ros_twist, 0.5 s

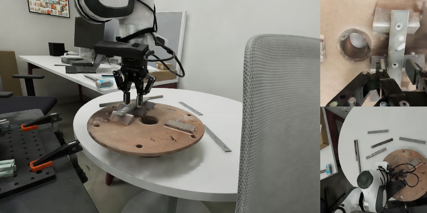R 398 -33 117, 0 1 -100, -55 83 1, 32. Camera 150 -499 298, 57 75 -34, 81 -58 9

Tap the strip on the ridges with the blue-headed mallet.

twist: {linear: {x: 0.000, y: 0.001, z: -0.001}, angular: {x: 0.00, y: 0.00, z: 0.00}}
gripper: {position: 0.048}
